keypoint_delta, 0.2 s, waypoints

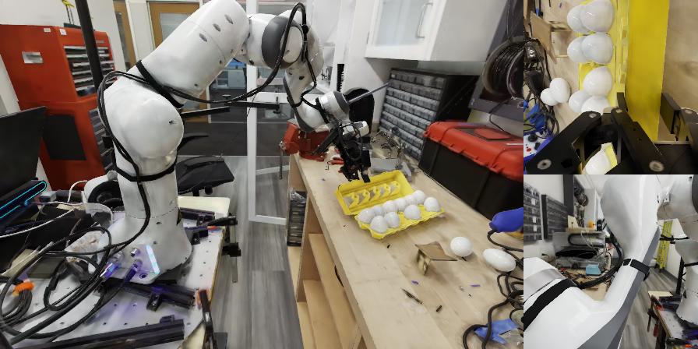R 349 391 760, 23 63 -74, -27 77 57, 38. Camera 467, 1 44 90, 100 -2 0

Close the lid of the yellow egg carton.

R509461478486554535487519531
